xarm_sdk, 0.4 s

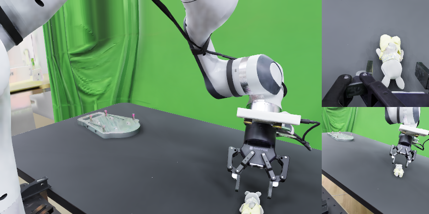R 483 -188 37, -64 -24 -73, -36 93 1, 64. Camera -62 -397 418, 70 64 -30, 67 -74 0
arm.set_servo_cartesian([483.1, -188.4, 37.5, 179.0, -43.2, -158.0])
arm.set_gripper_position(653)

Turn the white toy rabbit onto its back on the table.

arm.set_servo_cartesian([477.2, -192.1, 17.2, 180.2, -42.3, -159.2])
arm.set_gripper_position(649)
